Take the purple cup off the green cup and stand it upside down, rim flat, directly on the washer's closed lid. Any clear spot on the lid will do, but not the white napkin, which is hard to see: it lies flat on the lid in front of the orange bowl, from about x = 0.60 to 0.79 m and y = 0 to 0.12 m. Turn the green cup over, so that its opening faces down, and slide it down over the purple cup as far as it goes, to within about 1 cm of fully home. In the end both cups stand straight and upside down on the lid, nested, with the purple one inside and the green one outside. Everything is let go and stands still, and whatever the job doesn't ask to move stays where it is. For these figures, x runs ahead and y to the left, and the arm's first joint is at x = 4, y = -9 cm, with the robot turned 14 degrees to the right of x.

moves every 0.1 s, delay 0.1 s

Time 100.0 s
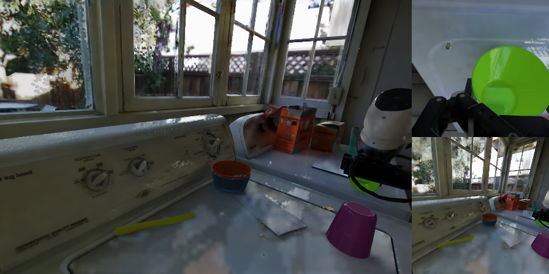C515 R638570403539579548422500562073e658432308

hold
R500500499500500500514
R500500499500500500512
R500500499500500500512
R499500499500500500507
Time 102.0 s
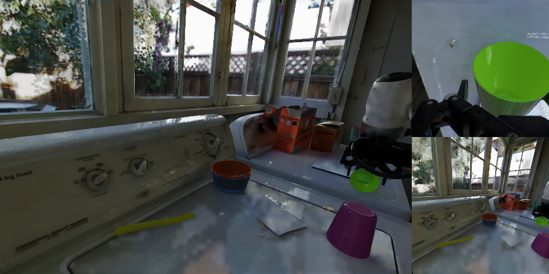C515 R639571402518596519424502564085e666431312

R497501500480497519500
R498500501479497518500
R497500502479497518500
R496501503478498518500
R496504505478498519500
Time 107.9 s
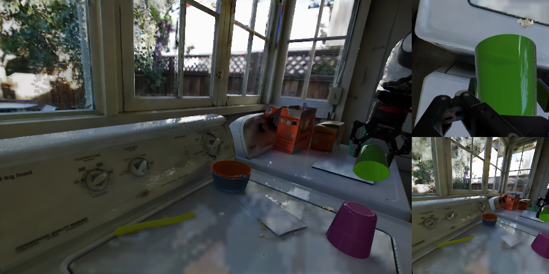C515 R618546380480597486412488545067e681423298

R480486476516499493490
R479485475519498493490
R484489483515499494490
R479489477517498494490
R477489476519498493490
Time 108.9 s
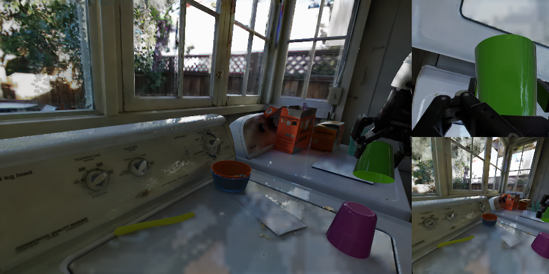C515 R603540360497597526406488532067e684420277

R475497479519497494490
R480498487515498495490
R475500482516498495490
R474501480518498493490
R479500486514499494490
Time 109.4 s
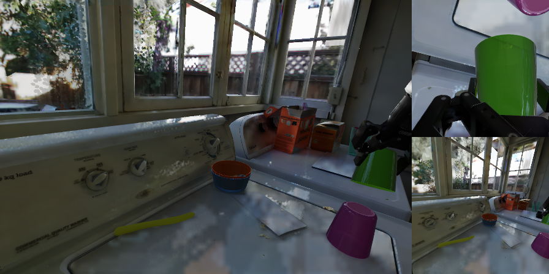C515 R596540352502590544404489526067e682421273

R475501483514499494490
R472500486514499494490
R470500487514499494490
R469502486510499496490
R470502489507500497490
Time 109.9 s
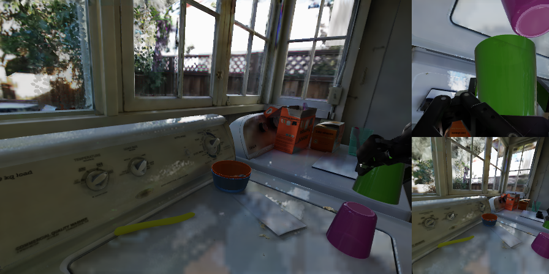C515 R592541344507578562402493520067e679422271

R472502492505500498490
R475502494503501499490
R476502494502501499490
R478502495502501499490
R478501494
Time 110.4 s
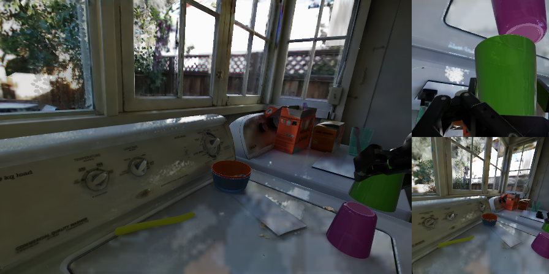C515 R587542340509571569402495518067e674422277

R478501493501501500490
R479501493501501500490
R481500495
R483500496
R485500497
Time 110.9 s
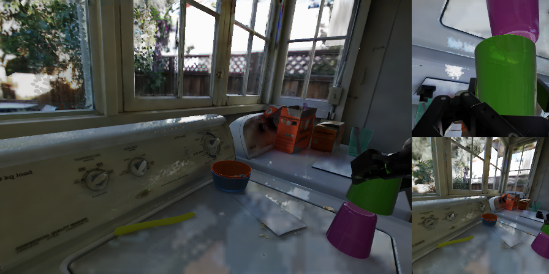C515 R585543339510569571402495518067e672422281

R486499498
R486499498
R487499498
R491501499
R496502500
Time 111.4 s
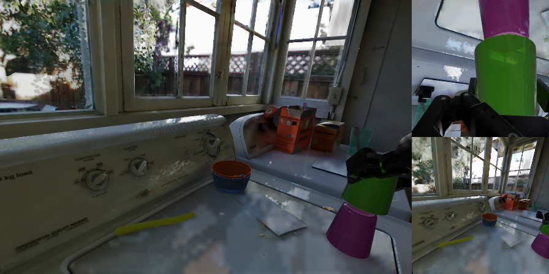C515 R582542338510570571402495518067e670423283

hold
hold
R502499501
R502498501
R501498500
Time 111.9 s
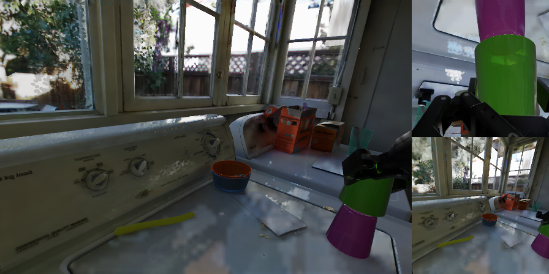C515 R581543338510571570402495519067e670423285

R501498500
R502498500
R502498501
R502498501
R502498501
R502498500
hold
R502500500
R502501499
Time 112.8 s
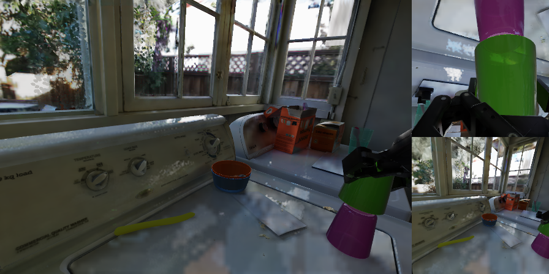C515 R581542338510570571402495519067e670423285

R501502499
R501502499
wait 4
R497515498499499500490
R495527496498499499490
R494529496
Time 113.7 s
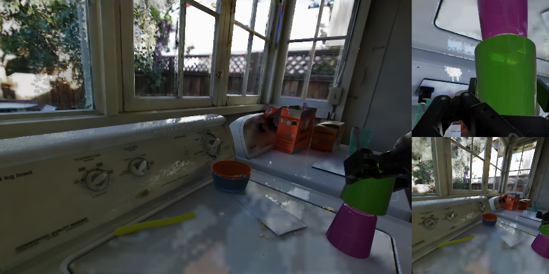C515 R582543338510570571402495518067e669423286

R494534496
R495533498
R494530499
R494527500
R493522501
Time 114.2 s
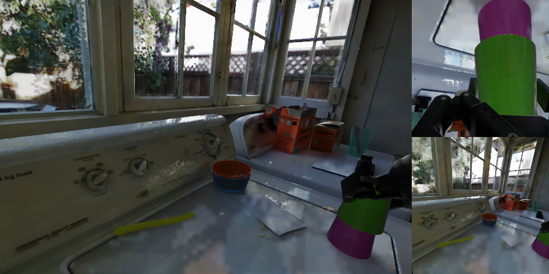C515 R582553337509571570401496517067e665426294

R492518502
R492516502
R492515502
R493515502
R493515502
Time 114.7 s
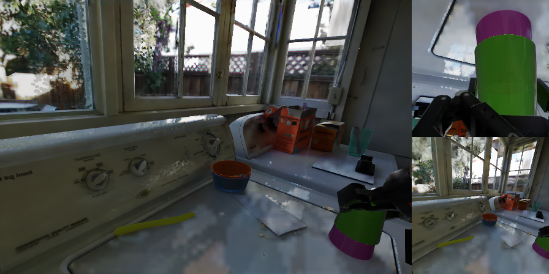C515 R582558337509571569401496517067e662428299

R494512502
R494509502
R494507502
R494507502
R494507502
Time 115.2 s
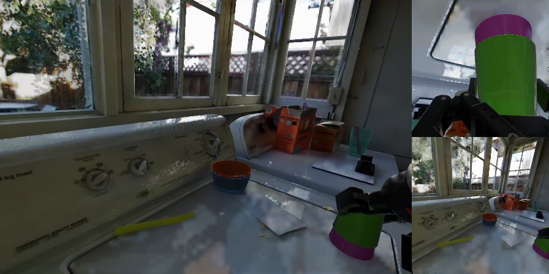C515 R581559337509571570402496517067e661429301

R495507501
R496507500
R497507499
R498507498
R499507498
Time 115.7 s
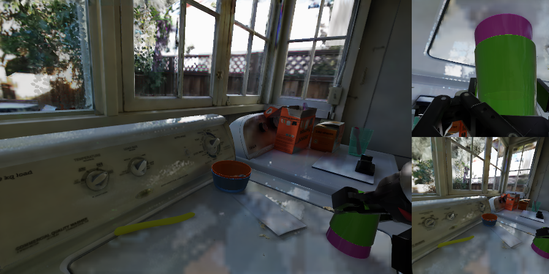C515 R580559338511570571402496518067e659430302

R499507498
R499507498
R499507498
R499507498
R499507498
R499507498
R499507498498500501518
R499507498498500501518
R499507498498500501518
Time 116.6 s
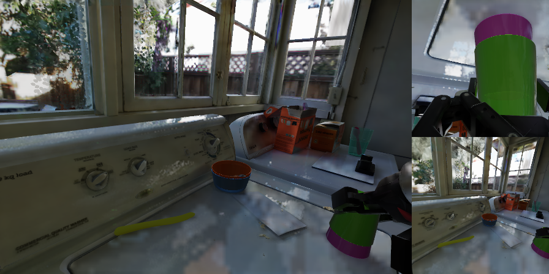C515 R580559338511570571402496519072e659430303

R499506498498500500513
R498501499
R498496500
R499494500
R500494500
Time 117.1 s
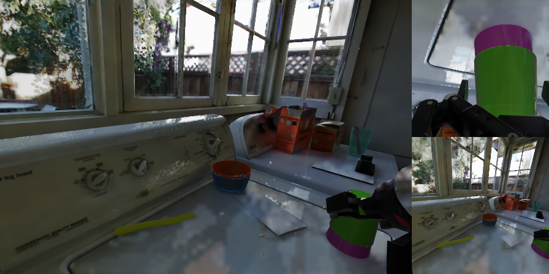C515 R580562337511571569402497519085e658432305

R501495500
R502495500
R502495500
R503496500
R501479486
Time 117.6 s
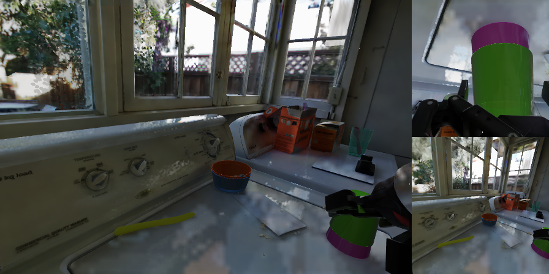C515 R579561338510571570402496519085e658431304

R500461471
R498444459
R497433454
R500448468
R503467485503499499500
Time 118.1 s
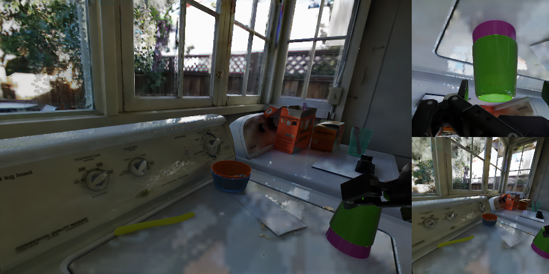C515 R576545324510572569402495519085e664426292

R507486498
R509500504
R508506503499501498500
R507506503498501498500
R505505502
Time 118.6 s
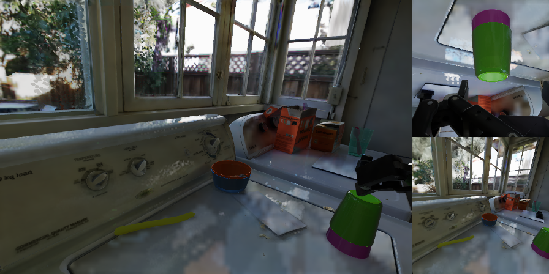C515 R578541323509570571402495518085e668423284

R502503501
hold
R498501498
R498500497
R499500498
